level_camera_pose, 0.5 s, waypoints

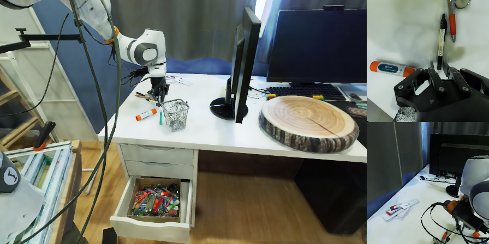R -123 478 843, 0 100 -2, 60 2 80, 28. Camera 500, 0 58 82, 100 0 0
R469619461500600498560502580028

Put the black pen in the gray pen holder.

R470622462500600500560500580028
